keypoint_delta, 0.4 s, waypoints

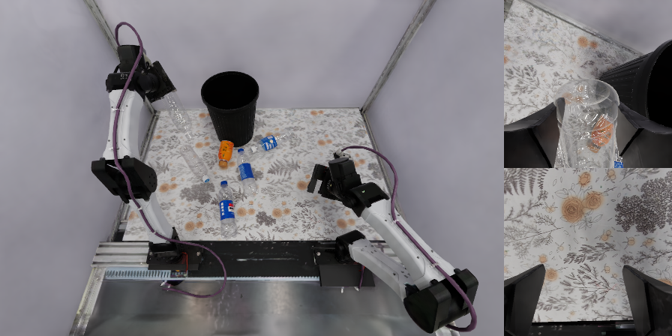R 246 725 336, -5 78 62, 96 22 -20, 88. L -323 528 644, -4 59 81, 90 -33 29, 52. Camera 855, -1 86 51, 100 1 0

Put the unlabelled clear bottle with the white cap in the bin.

R500500500 L575414508462389533500429544
